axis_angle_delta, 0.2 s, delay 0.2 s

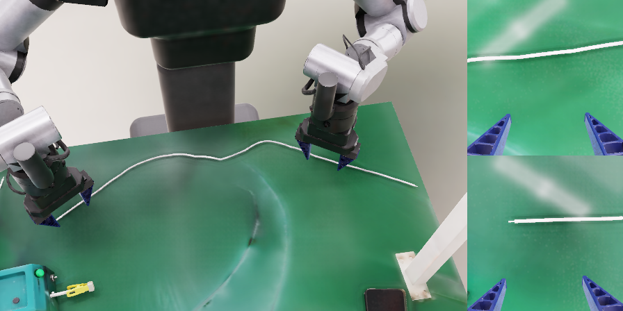R 262 -328 64, -4 1 -100, -53 85 3, 71. L 230 227 64, 4 4 -100, 57 82 5, 70. Camera 804 -78 1123, -50 9 -86, 17 99 0

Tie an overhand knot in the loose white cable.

right position: -2.1 -1.2 -0.8; rotation: 0.04 -0.05 -1.00 23.8; gripper: 7.0
left position: -2.2 -0.6 -0.8; rotation: -0.08 -0.05 1.00 21.8; gripper: 7.0
